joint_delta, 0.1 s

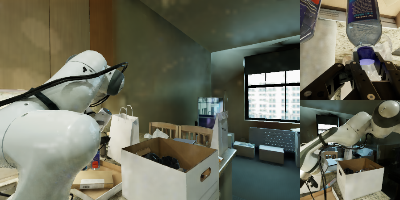R joints 24 46 31 -96 33 155 -88, 438 627 180, -16 61 -77, -97 -24 1, 30. Camera -101 -350 510, 81 59 0, 59 -81 -1

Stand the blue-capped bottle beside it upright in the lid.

R497529511530499493478470
